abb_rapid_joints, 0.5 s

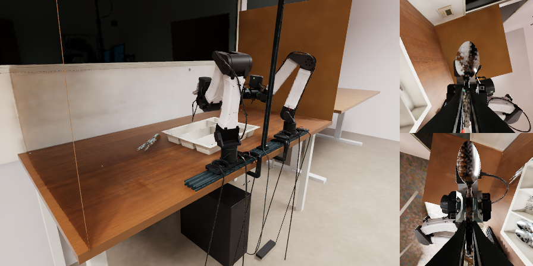R joints 23 74 18 63 -52 80, 237 -5 244, 26 96 8, 26 1 -97, 10. L joints -21 79 24 63 53 -79, 266 7 252, 28 -96 8, -28 0 96, 11. Camera -530 913 428, 69 -66 -31, -69 -72 0
T_ROB_R: MoveAbsJ [22.9,73.8,17.5,62.8,-52.1,79.5], vmax, fine, tool0;
T_ROB_R: g_MoveTo 10.2;
T_ROB_L: MoveAbsJ [-21.1,78.9,23.7,62.6,53.1,-79.1], vmax, fine, tool0;
T_ROB_L: g_MoveTo 10.5;

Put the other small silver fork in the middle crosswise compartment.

T_ROB_R: MoveAbsJ [22.9,73.7,17.3,63.0,-52.1,79.8], vmax, fine, tool0;
T_ROB_R: g_MoveTo 0.0;
T_ROB_L: MoveAbsJ [-21.1,78.9,23.5,62.0,52.7,-79.5], vmax, fine, tool0;
T_ROB_L: g_MoveTo 59.4;
